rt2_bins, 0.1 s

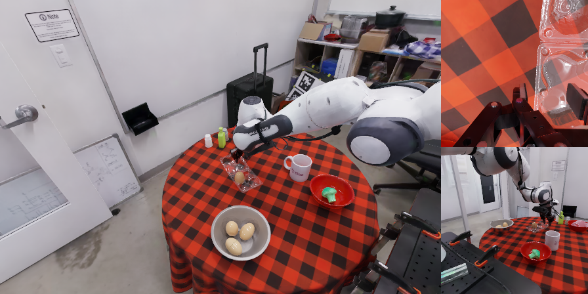R 805 -74 50, 17 -3 -98, 27 96 2, 49. Camera 282 508 760, 59 -51 -63, -69 -72 -7

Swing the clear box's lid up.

0 128 128 128 128 128 128 113
